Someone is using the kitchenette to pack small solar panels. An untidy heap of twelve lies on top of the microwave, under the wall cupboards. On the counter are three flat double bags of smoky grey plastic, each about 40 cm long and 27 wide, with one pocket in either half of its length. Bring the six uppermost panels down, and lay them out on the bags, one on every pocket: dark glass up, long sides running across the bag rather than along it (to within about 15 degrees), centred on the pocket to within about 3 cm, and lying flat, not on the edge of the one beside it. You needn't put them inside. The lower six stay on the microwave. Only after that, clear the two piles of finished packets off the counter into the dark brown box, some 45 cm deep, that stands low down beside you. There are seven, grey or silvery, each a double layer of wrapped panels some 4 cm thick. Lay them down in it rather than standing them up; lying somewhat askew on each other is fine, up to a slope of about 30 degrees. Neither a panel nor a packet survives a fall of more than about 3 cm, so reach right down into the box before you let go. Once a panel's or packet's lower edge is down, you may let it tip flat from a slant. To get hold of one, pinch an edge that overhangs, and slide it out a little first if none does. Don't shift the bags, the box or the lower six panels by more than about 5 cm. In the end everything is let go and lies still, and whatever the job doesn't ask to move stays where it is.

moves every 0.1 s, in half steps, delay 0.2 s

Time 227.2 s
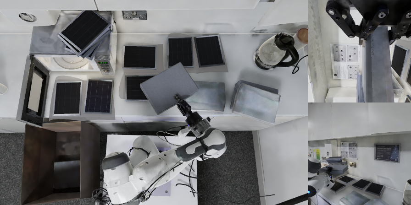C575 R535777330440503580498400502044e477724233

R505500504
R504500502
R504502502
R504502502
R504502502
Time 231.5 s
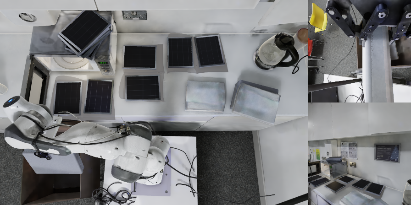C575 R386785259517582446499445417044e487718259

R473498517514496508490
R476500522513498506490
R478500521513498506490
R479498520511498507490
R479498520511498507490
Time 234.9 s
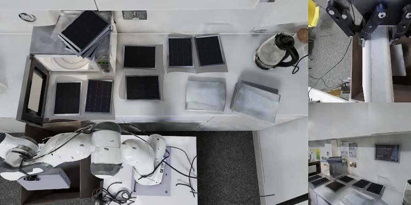C575 R358826235517587453503452412044e461730264

R520596490501494502490
R520596490501494502490
R520596490501494502490
R520596490499494503490
R521596492498494501490
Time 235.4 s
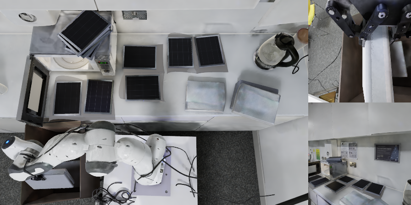C575 R358845233517587454502453412044e455734265

R521596492498494501490
R520596495500492500490
R519594493501492502490
R519594493501492502490
R520594490499494503490
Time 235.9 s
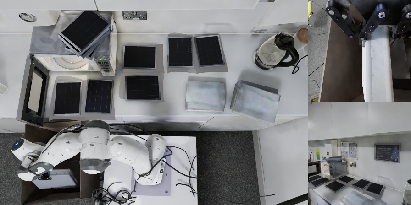C575 R358863233517587453502453412044e447741267

R520592490498494501490
R520592490498494501490
R518592491498492501490
R514590489498492501490
R511590484498492501490
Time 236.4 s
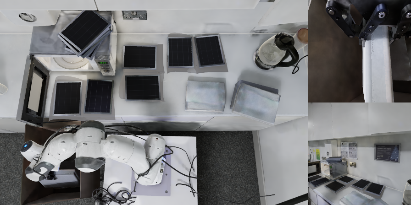C575 R359882232516587454502453412044e440750268

R510590475498492501490
R510576475498492501490
R510566478498492501490
R509558485498492501490
R509548492498492501490
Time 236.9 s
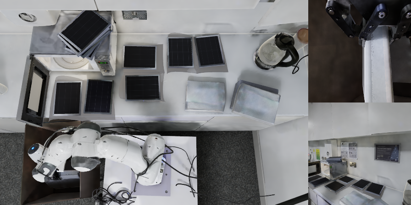C575 R359900230516587454502453412044e434760268

R510540494498492501490
R510526494498494501490
R512516493498494501490
R514504492498492501519
R515498491498492501519
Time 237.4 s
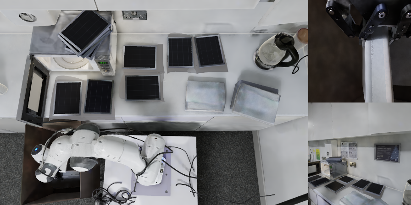C575 R359910229516587454502453412044e430767268

R515498491498492501519
R520500490497492499512
R526514508497492499513
R527524525496492498510
R528540537498492497517
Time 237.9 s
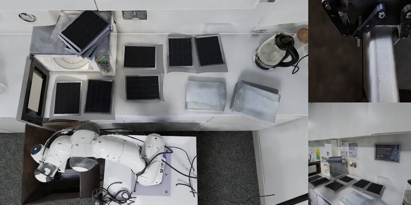C575 R357909230515588454503454411064e430769268

R529554543496492498510
R530566540495492496513
R529574536495492496505
R528582523495492496500
R527584514495492496500
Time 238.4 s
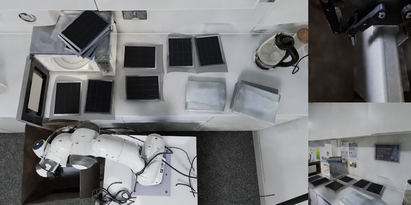C575 R356915239514588456503455411086e429772271

R528588492493492497500
R527592476492492495500
R528572454493492497500
R527550441493492497500
R525526442494492499500
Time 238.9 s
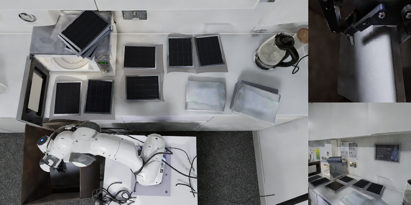C575 R357928245515588456502455411088e427782273

R522512449494492499500
R522500470494492499500
R523494491494494499500
R523484502494494499500
R524476509493494497500
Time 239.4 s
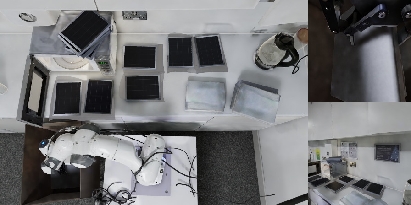C575 R357932241515588456504455411088e426786271

R528452507493494497500
R533432503495492496500
R541398494495496496500
R553372484494502494500
R567352480495506491500
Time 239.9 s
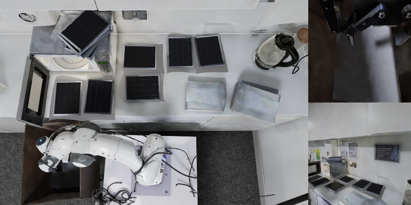C575 R353926244513589456504455411088e427782273

R577342480495510491500
R579386484496506490500
R589388492496508490500
R594386496496510490500
R598374503495512491500
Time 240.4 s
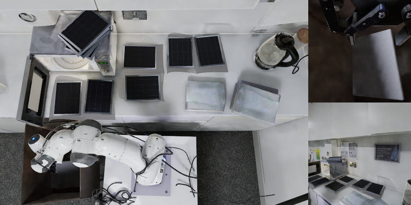C575 R352901243510588454500454411088e433763273

R602360510495512491500
R609356520495514491500
R600400513496510490500
R604406516496510490500
R608408518496510490500
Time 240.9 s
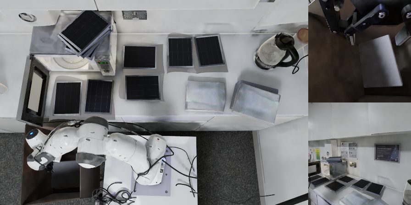C575 R357877247507587452493452412088e445745272

R614396524495512491500
R618386535496514493500
R624380541496514493500
R630384547496514493500
R633392547496514493500
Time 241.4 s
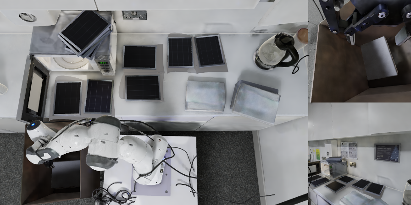C575 R366856254504586450486451414088e460731270

R635402551497516495500
R635408551497516495500
R636414552495516496500
R637418554495514496500
R635422555493514497500
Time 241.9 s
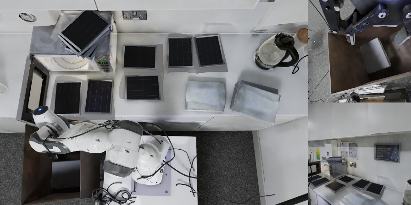C575 R381832266500585448477449417088e481720263

R635426555493514497500
R633432556492514498500
R633438556492512498500
R636444560493512497500
R637450559494510499500
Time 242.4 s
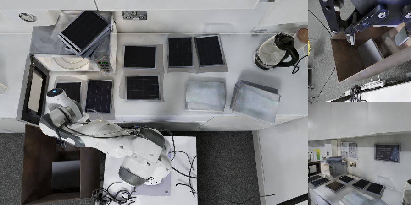C575 R398811280494584445467447422088e498716255

R606476535496506498500
R575502510
R549524491
R536536482499494494500
R533538484499494494500
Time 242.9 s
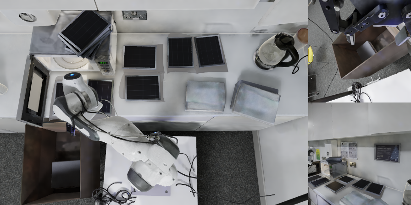C575 R413798290488582444462444426088e507716249

R528532488500494496500
R519520493
R509508499
R504500502
R499496503
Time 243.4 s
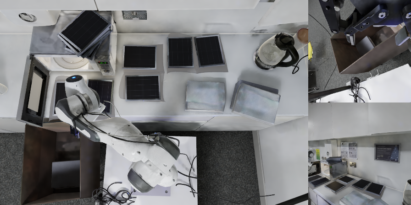C575 R417803288492582443463444426088e508716249

R498496504
R497498502
hold
R497502502
R497502502
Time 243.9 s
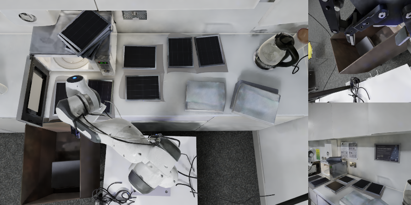C575 R417803288492582444463445425088e508716248

R497502502
R497502502
R497502502
R497502502
R497502502
R497502502
hold
R500502507500502500500e497500502
R501506525503506501500e493500504
R508510554506512501500e489500505
R516516587508518502500e482498509
R529522619510526501500e475498513
R542528648514530501500e470498521
R558532674517534501500e467498527
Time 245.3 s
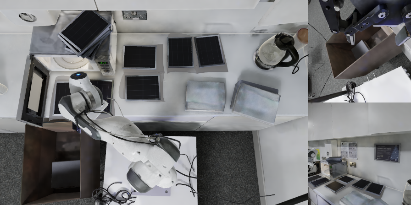C575 R419805297487584448458448426088e507716248

R578534691519538500500e465500535
R601534706521542499500e467500542
R630534714524544497500e470500551
R658534715525546494500e477502559
R688532709525548494500e487504562
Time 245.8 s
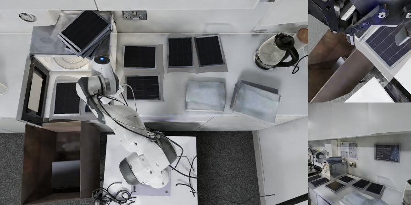C575 R434812332475590465439457433088e502716253

R715532696524548492500e496504566
R652520632516532495500e499504552
R668520620515532493500e506504552
R695520614518536491500e515506552
R747522615520542487500e526508554
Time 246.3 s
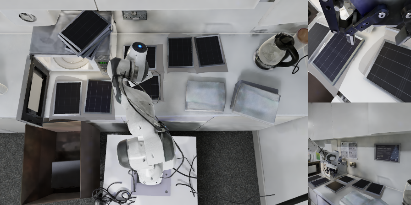C575 R471819367472595488419470450088e501717262

R689516581514530492500e524506542
R703516565514532492500e531508542
R717516554517534489500e537508541
R753516541518538487500e546510537
R775516518517538485500e554510535
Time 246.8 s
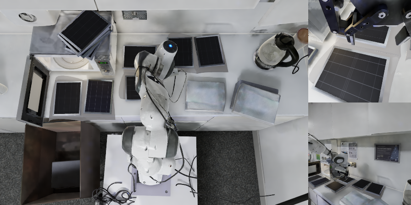C575 R512824383478597506407481468088e505718269

R769514498515536486500e558512530
R746514484513534487500e558512525
R717510474512530488500e557512516
R686508470510526489500e554510511
R649504471508520490500e546510507
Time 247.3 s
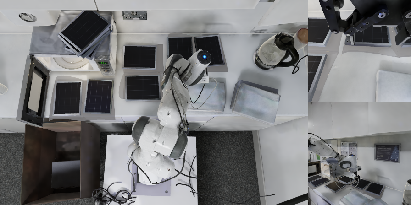C575 R563827383492598521401493492088e514719274

R611502478505514492500e538508505
R569498490504508495500e525506503
R534496502e517504504
R512496509
R504496510
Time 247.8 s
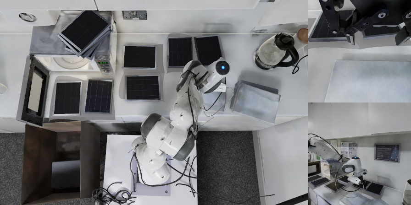C575 R589828376500597525400499505088e521720274

R504496510
R504496507
R506498506
R506498506
R503500505
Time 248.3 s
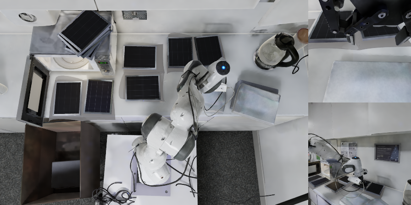C575 R590828377501597526400500505088e521720274

hold
hold
hold
hold
hold
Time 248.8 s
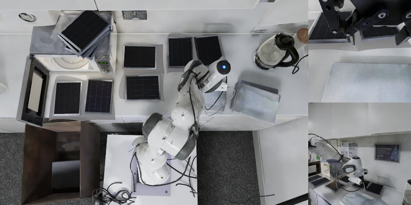C575 R590828378501597526400500505088e522721275

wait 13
R510524505500502500500
R523552511
R526558515500504500500
R525576522
R520586525502506499500
R516592523503506498500
R513596520503506498500
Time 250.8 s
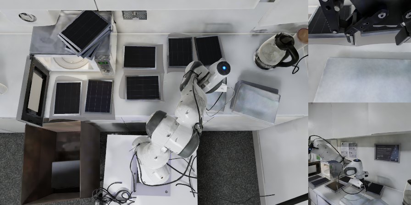C575 R592836378500597524400499504088e526723277

R507574515503504498500
R504552510
R503528501503504498500
R501512494503504498500
R502506492502504496500
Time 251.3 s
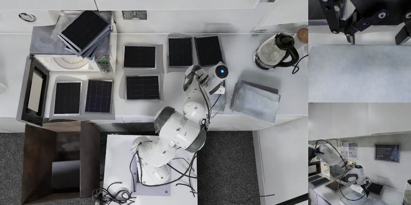C575 R593849379499597524400498505088e534727282

R502504487502504496500
R501504483502504496500
R501504478502504496500
R500502474504504495500
R498498471504504495500
R496494467504502495500
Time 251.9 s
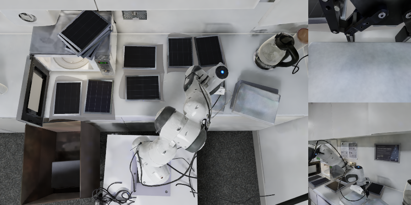C575 R593850378499597524400498505088e534727282

R495492461
R493492455
R493494450
R494496448
R492498446
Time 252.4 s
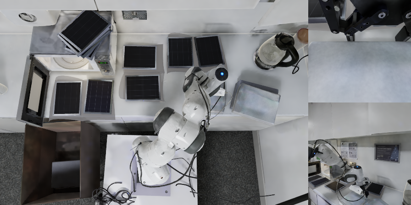C575 R594849376500597525400499506088e532726280

R491502444
R491502444
R490504442
R490504442
R489506441
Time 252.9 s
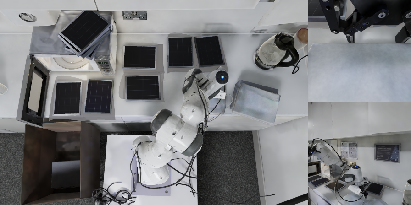C575 R594847372501597525400499505088e530724278

R491506440
R490506438
R490506438
R490506438
R490508438
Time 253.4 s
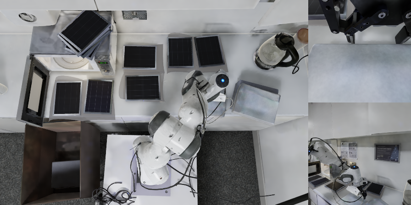C575 R593846367501597526400499505088e527723276

R487508437
R489508436
R488510435
R487512433
R487512433
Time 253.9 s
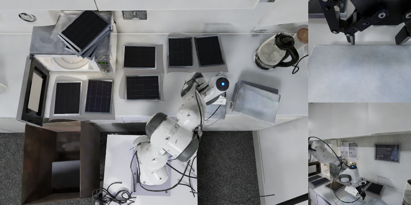C575 R593845363501596526400500505088e524721274

R487514430
R487516437
R489518444
R488520451
R488522454
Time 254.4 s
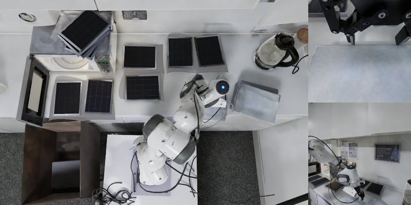C575 R593844359502596527400500506088e522720272

R489516471
R491510489
R490484487
R491456485
R490428450
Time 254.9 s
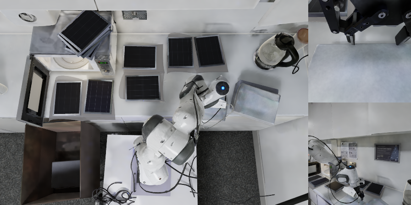C575 R593843358502596526400500506088e520719271

R494404414
R494392384
R488390366
R479394363
R473396364
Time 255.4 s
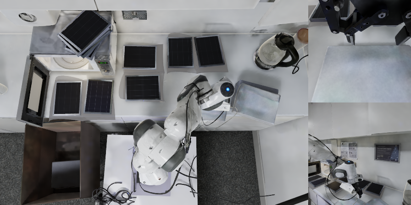C575 R593830348500597524400499505088e510717265

R474430405
R478462445506502499500
R481492477
R486506492
R492510498
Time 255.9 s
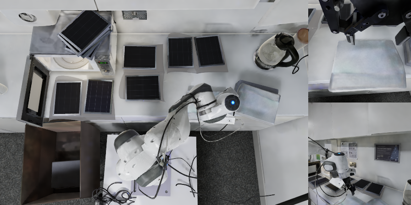C575 R591814330502597523400500506088e492717255

R494506499506500501500
R497504499
hold
hold
R503498501
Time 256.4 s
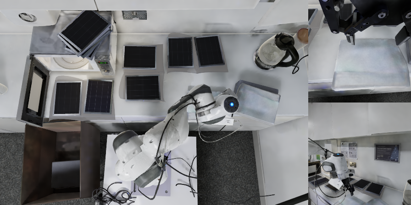C575 R590816329500597524400499506088e491717254

hold
hold
R500506496503506505500e504500500
R496524474508520521500e515498498
R491548447516542542500e531496497
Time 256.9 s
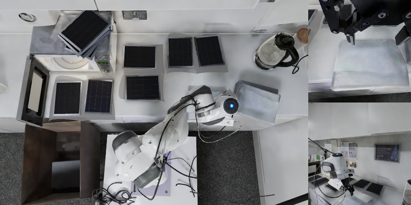C575 R590815328501597525400499507088e491717254

R484568421525562567500e549494496
R477576409535582587500e567492494
R478570410544594598500e578494494
R484554421551602602500e582496492
R494532433556602599500e581498490
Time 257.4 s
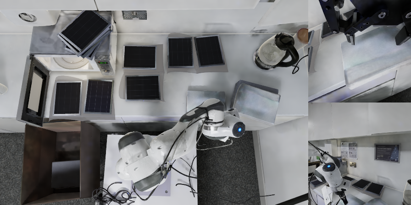C575 R587824317483588545413465535088e495717252

R511512442558598591500e575500489
R524496448556586579500e565502488
R531488455547570565500e555502490
R525488468534548547500e541502494
R516490483519526531500e528502499
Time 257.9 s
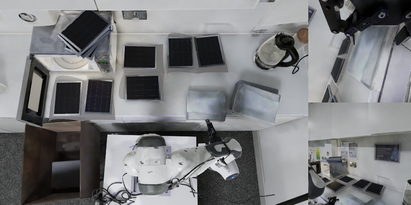C575 R588830304486551585475415546088e506716248

R507494496508512521500
R501494502505504516500
R499496503504500514500
R498496501503500512500
R498498501503500512500
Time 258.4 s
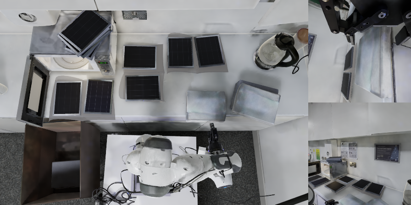C575 R590829300495540592492408539088e510717247

R501500497501500509500
R503500498500498507500
R503500498
R504500500
hold
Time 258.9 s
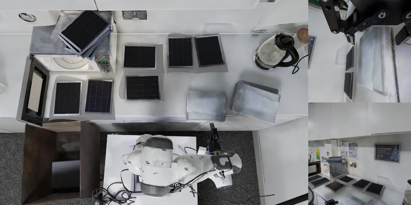C575 R590828301494538592497407538088e510717248

hold
R496502498
R496500498
R496500498
hold
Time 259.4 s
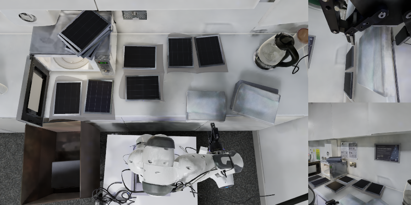C575 R590828301493538592498408538088e512717248

hold
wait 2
R500518504514502501500
R503540508526502500500
R508562509538504500500
R517584508544504499500
